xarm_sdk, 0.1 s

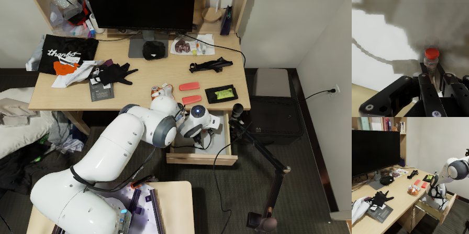R 484 -490 -190, 14 -27 -95, 90 44 0, 15. Camera -67 -272 1080, 45 -2 -89, -4 -100 0
arm.set_servo_cartesian([484.3, -489.8, -189.5, 179.9, 17.8, 116.1])
arm.set_gripper_position(146)

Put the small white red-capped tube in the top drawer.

arm.set_servo_cartesian([485.5, -489.7, -190.2, 179.8, 17.8, 116.0])
arm.set_gripper_position(0)
